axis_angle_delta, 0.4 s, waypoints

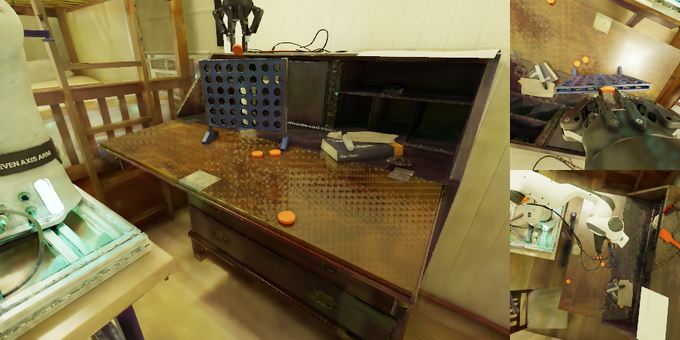R 504 -138 275, 1 0 -100, -30 95 0, 30. Camera -79 -630 269, 72 54 -43, 60 -80 -1

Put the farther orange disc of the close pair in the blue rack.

position: 0.0 -0.5 -1.4; rotation: -0.50 -0.37 0.78 1.8; gripper: 0.0
